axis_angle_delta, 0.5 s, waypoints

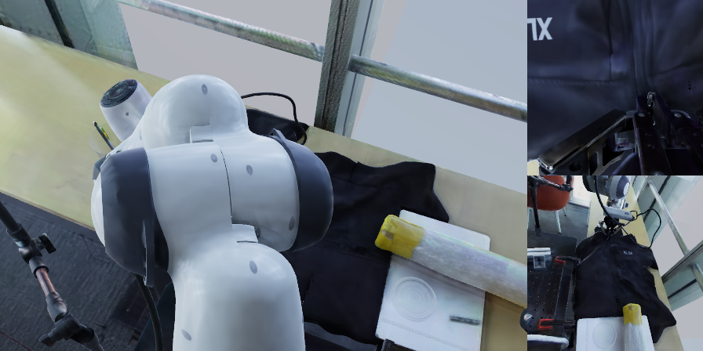R 481 348 67, 4 -26 -96, -100 -4 -3, 12. Camera 54 -2 1036, 48 21 -85, 40 -92 0

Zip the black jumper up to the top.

position: -1.5 5.6 0.0; rotation: 0.05 0.97 0.22 1.9; gripper: 0.0
